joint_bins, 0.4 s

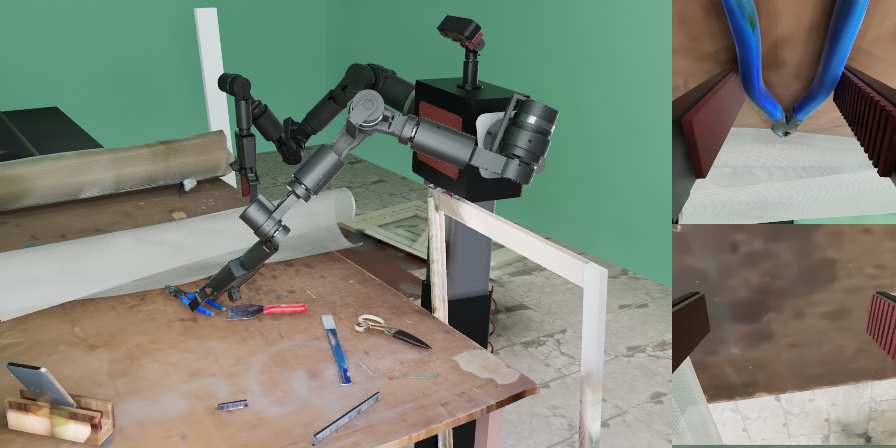R joints -70 61 125 -111 45 143 16, 428 -439 108, -4 -1 -100, 2 -100 1, 86. L joints -26 89 103 -69 78 48 -68, 669 28 17, 39 -64 -67, 86 51 1, 55. Camera 940 1736 842, -32 -88 -34, -94 34 0

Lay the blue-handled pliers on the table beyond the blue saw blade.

128 128 128 128 128 128 128 255 118 121 129 106 124 136 146 40
